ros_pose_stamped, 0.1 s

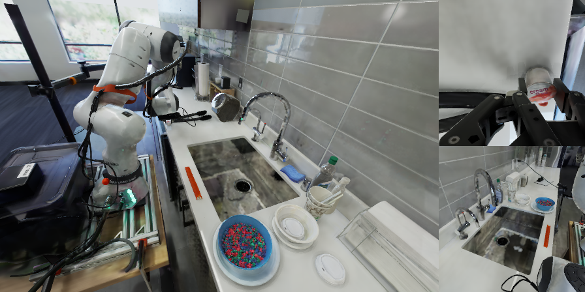R 239 583 23, 5 42 -91, -99 11 -1, 35. Camera 123 -609 634, 33 75 -57, 93 -36 7
pose: {position: {x: 0.2389, y: 0.5831, z: 0.0233}, orientation: {x: -0.653, y: 0.726, z: 0.141, w: 0.161}}
gripper: {position: 0.0354}

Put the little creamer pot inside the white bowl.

pose: {position: {x: 0.2374, y: 0.5835, z: 0.0231}, orientation: {x: -0.653, y: 0.726, z: 0.142, w: 0.161}}
gripper: {position: 0.0337}
